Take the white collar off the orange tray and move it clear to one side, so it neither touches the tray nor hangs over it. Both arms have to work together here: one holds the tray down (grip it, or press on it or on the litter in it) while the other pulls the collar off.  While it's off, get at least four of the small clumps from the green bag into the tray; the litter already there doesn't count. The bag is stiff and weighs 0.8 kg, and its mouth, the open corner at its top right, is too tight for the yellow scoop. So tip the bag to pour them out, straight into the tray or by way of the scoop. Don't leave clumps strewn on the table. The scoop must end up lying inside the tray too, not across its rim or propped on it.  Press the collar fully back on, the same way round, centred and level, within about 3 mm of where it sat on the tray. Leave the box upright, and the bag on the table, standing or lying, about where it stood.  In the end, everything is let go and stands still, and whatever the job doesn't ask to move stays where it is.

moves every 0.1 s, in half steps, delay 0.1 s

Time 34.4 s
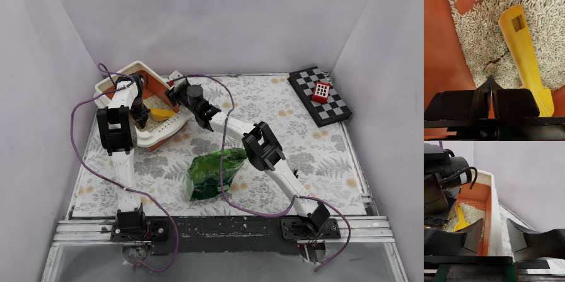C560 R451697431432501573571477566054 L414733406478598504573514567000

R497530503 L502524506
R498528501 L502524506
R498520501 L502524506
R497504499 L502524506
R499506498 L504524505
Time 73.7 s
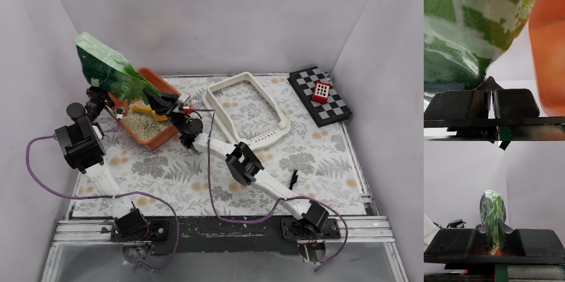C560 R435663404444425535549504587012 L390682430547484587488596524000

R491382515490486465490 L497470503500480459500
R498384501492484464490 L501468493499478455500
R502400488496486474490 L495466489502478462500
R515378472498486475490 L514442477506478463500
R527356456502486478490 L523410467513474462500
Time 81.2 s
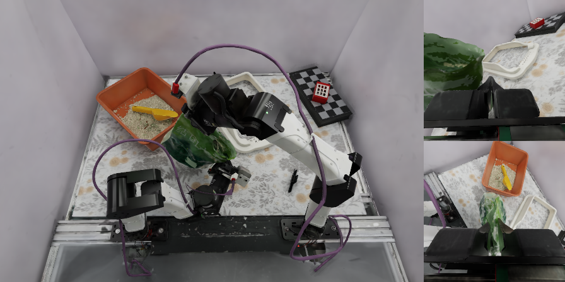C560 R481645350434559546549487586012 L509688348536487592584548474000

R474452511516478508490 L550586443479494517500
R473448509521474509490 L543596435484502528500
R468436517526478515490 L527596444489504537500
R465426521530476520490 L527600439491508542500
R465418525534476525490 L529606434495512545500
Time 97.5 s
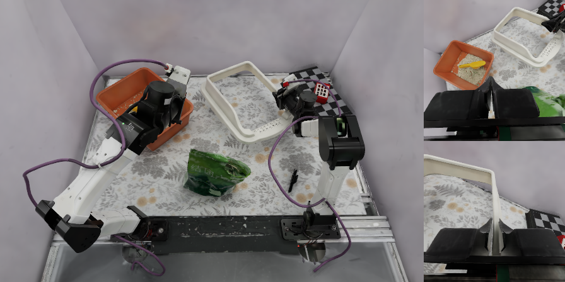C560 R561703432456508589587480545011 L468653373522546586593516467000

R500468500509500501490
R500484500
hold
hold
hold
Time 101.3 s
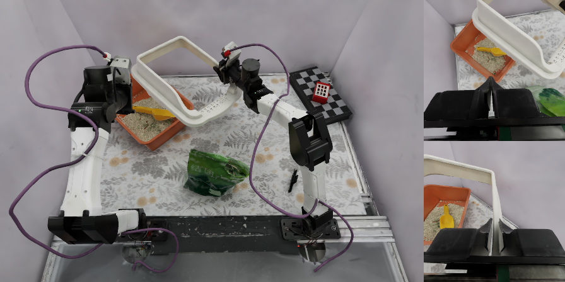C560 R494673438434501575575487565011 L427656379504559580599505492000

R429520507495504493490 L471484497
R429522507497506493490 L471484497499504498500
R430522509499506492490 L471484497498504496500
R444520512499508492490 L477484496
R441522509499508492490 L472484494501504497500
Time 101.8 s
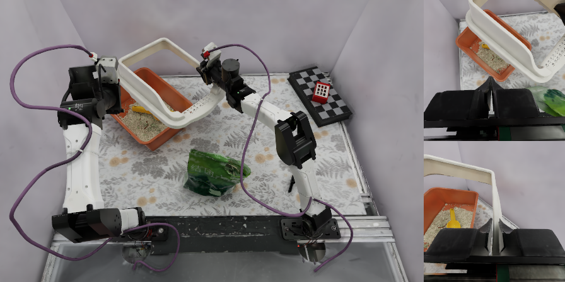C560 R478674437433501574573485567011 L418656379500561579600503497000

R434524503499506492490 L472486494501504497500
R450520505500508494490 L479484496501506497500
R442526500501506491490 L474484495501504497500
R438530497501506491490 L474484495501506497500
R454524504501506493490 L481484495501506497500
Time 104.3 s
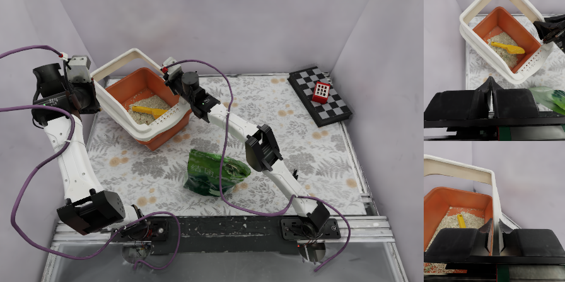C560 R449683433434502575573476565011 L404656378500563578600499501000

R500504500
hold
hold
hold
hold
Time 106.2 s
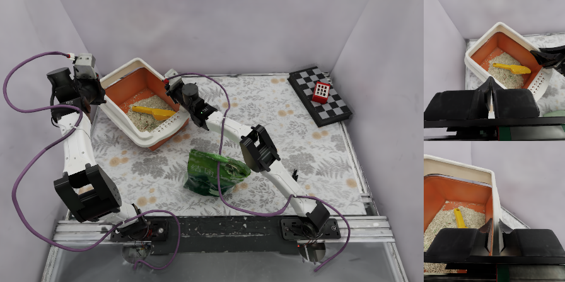C560 R448696433434500575573476564011 L399669403507542590600499493000

R502542499 L500560552523508497500
R502542499496500495490 L501550540519508499500
R502542499495500493490 L502560532516506498500
R502542499495500493490 L505556522516504498500
R502542499495500493490 L506558515516504498500
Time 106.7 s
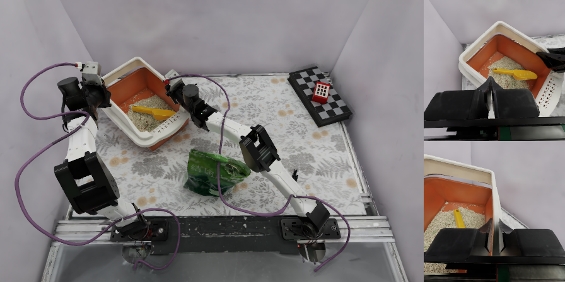C560 R448696434434499576573476563011 L399679409511534593599500489000

R501542497495500493490 L505556511514502497500
R501540497495500493490 L502546510512502497500
R501540497495500493490 L501538508512500497500
R499538498494498492490 L500528506510500498500
R499538498494498492490 L502530504507500497500
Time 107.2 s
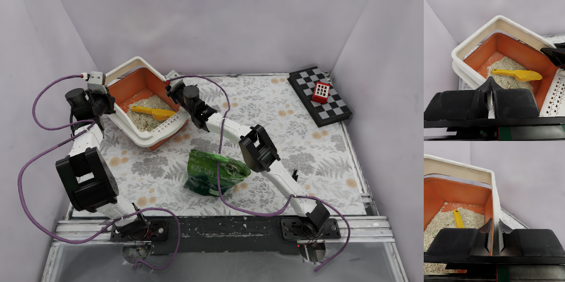C560 R448696434435497576574476563011 L399687410512529595599500488000

R499536498494498492490 L503530503506500498500
R501536497494500492490 L503534501
R499534498494500492490 L504540498502500495500
R499534498494500492490 L503546497
R498526496495498493490 L503546497
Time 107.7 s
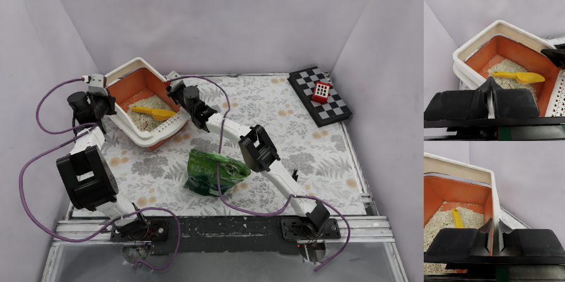C560 R449698434436498576575476562011 L399687411512524596599502487000

R498520494495498493490 L502544495495498493500
R498520494495498493490 L501544493493498494500
R498520494495498493490 L501544493493498494500
R498520494495498493490 L501544493493498492500
R498520494495498493490 L501544491491498493500
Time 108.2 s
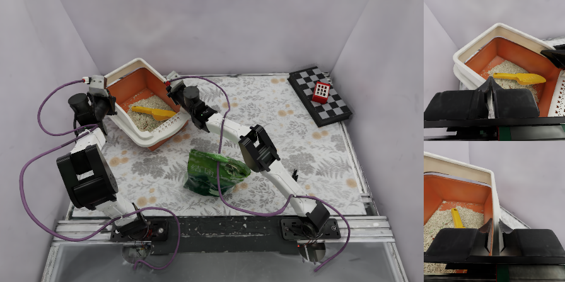C560 R449698434436498576574476562011 L399687412513521597599503486000

R498520494495498493490 L501542491491498493500
R498520494496498495490 L501542491489498494500
R498520494496498495490 L501542491486498493500
R498520494496498495490 L501540491486498493500
R498520496496498495490 L501540491484498493500
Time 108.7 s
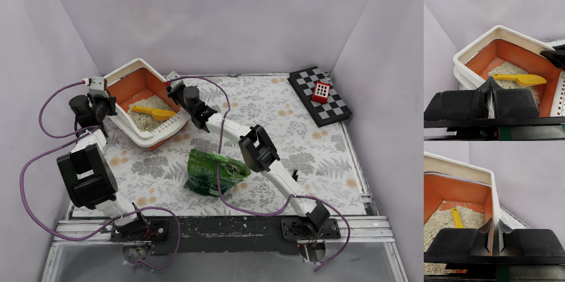C560 R449698434435499576574476562011 L399687412513519597599503486000

R498520494496498495490 L503538490485498495500
R498518494496498495490 L503536490487498495500
R498518496496498495490 L503534490487498495500
R498518494496498495490 L503534490487498495500
R498518494496498495490 L503534490487498495500
R498518494496498495490 L503534492487498495500
R498518496496498495490 L501532493488498496500
R496518495494498496490 L501532493488498496500
R497516497 L501530493488498496500
R497516497 L503528492490498496500
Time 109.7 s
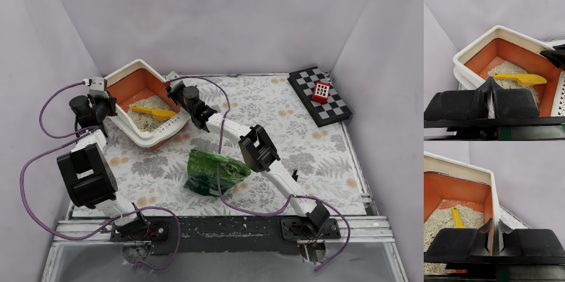C560 R449699434435500576574475563011 L399689412513520597599502486000

R497514497 L503526492490498496500
R497512497 L503524490490498496500
R497512497 L503522492490498497500
R497512497 L503522492490498497500
R497512497 L503522492490498497500
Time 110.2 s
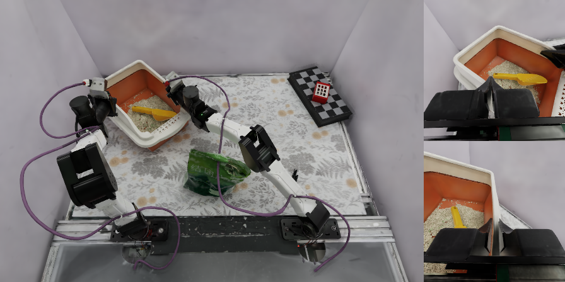C560 R449699434435501576574475563011 L399689412513520597599502486000

R497512497 L503522492490498497500
R497512497 L503522492490498497500
R497512497 L503522492490498497500
R497512497 L501522493490498497500
R497512497 L503522492490498497500
R497512497 L501520493490498497500
R497512497 L503520492490498497500
R497514497 L503524492490498497500
R497514497495498498490 L501528493490498497500
R497516497494498496490 L503530492490498497500
R497518497493498494490 L503532492490498497500
R497516499493498494490 L503530492492500497500
R497514499494498496490 L504528494492500497500
R497514499 L504526494492500497500
R497514499 L504526494492500497500
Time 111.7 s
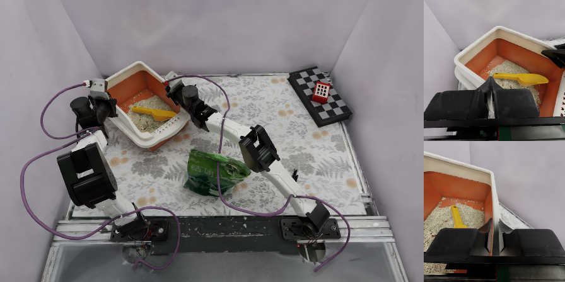C560 R449700434435503576573474563011 L399690412512520597599502487000

R497514499 L504526494490500496500
R497514499 L504526494490500496500
R498514501 L504524494490500496500
R497514499 L504524494490500496500
R500514500 L507524495491502495500
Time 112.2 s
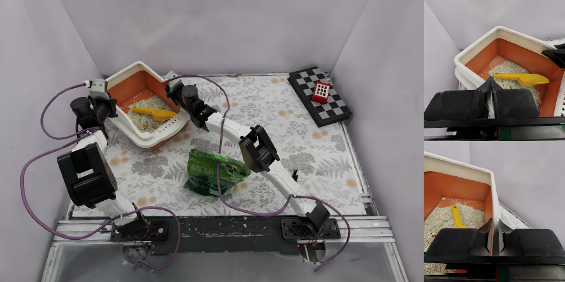C560 R448699434435504576573474564011 L399690412512520597599502487000

R500514500 L507524495491502495500
R500516500 L507524495491502495500
R499514498 L507524495490502496500
R499516498 L507524495491502495500
R500506500497500499535 L506504493488500496500
R498496501500500500535 L506484493486500497500
R501486502500500500531 L506466493481500497500
R511470511 L505448491482498499500
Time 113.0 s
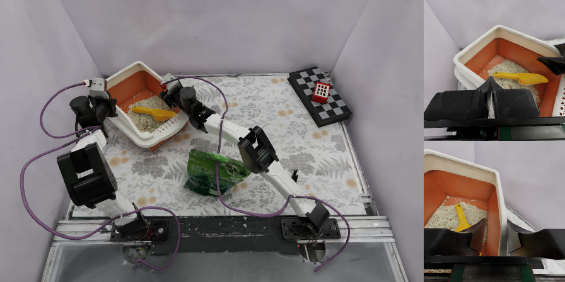C560 R445701431433504574571473566046 L399690411512525596599500488000

R518440512 L505432491487498501500
R518414508 L504414494493498505500
R521398494502504506500 L503402497499500509500
R524382479503504507500 L503388501507500512500
R526368463506504510500 L502378506512502514500
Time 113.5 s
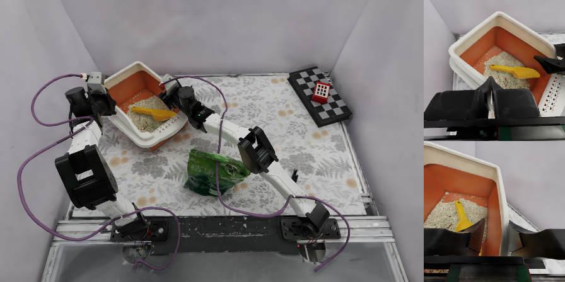C560 R447703430434511574569472566046 L399690408512542590599491491000

R523362471508504514500 L500380511520502518500
R519348468511504517500 L500368515525504520500
R511348478515504522500 L500370522532504519500
R508348484515504522500 L501370523534506520500
R502346488517502525500 L498370527539506521500
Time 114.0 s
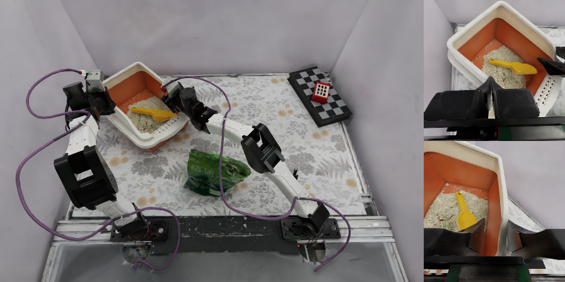C560 R450704426435518574568472567046 L399690406511550586599488494000

R501348493519502525500 L499370529541506520500
R501348493519502525500 L500370530541506522500
R501346493519502525500 L500370530541506522500
R501348493519502525500 L500372530541506520500
R500356496517502525500 L499386529537506517500
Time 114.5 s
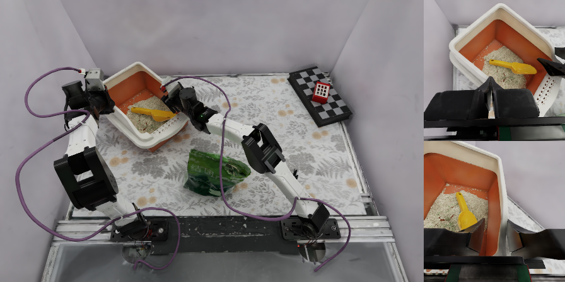C560 R450700425435516574569472567046 L399684407511546588599492492000

R504378498515502522500 L496420523529504512500
R509418505511504515500 L498460520518502508500
R510464509506504508500 L498490516510502503500
R506502508 L501500513505502502500
R503520507 L499504509
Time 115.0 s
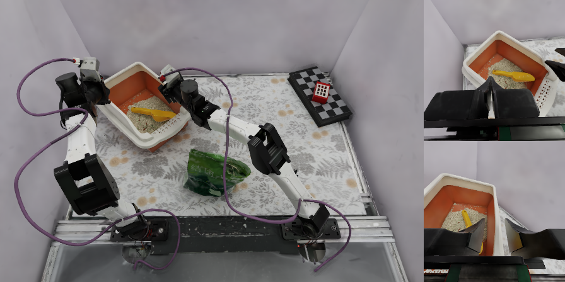C560 R449682423434502575572474565046 L399672409509535593600499491000

R502520506 L500510504
R502520506 L499514503
R502520504 L501518502
R502520504 L500516500
R502520504 L499512498
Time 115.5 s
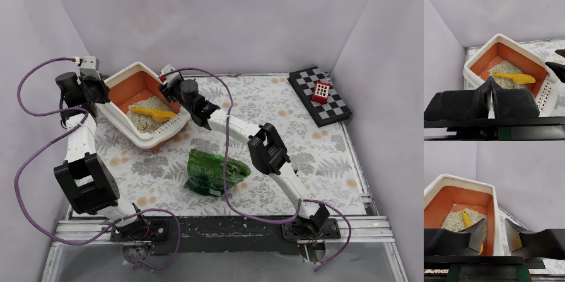C560 R449682423434502575572474564046 L399673410509535593600500490000

R502520504 L501508497
R502518504 L501506497
R502518504 L501506497
R502518504 L501506497
R502518504 L501506497
R499518503 L501506497
R498516501 L501506497
R497514499 L501506497
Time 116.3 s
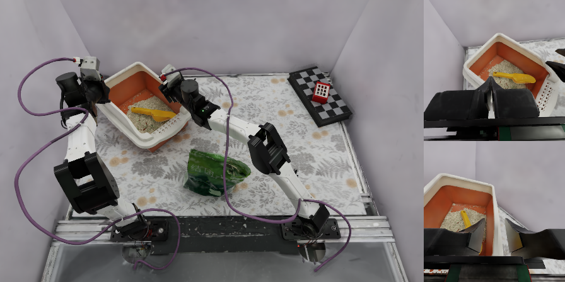C560 R450683424434503575572474564046 L399673410509535593599500490000

R497506499 L501506497
L499504498
R499496498
R499496498
R499496498
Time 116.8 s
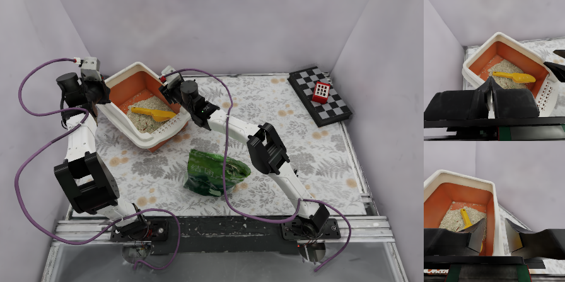C560 R450685424434504575572474564046 L399673410510535593599500490000

R499496498
R499496498
R499496498
R499496498
R499496498
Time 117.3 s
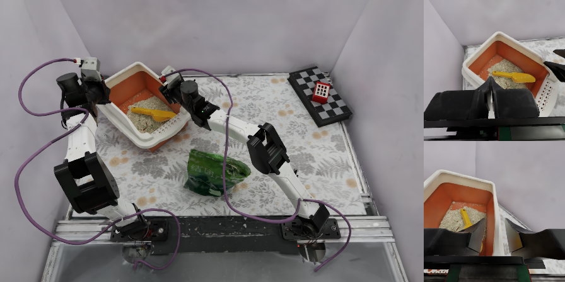C560 R450685424434504575572474564046 L399674410510536593599499490000

R499496498
R499496498
R499496498
R499496498
R499496498
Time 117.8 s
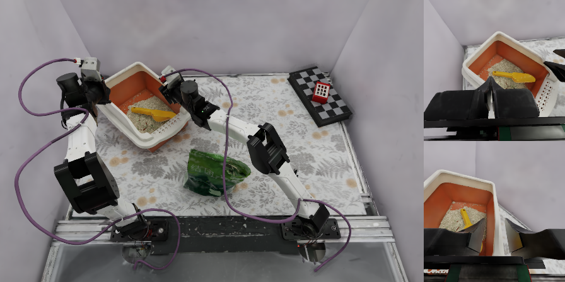C560 R450685424434504575572474564046 L399674410510536593599499490000

hold
hold
hold
R500496500
done
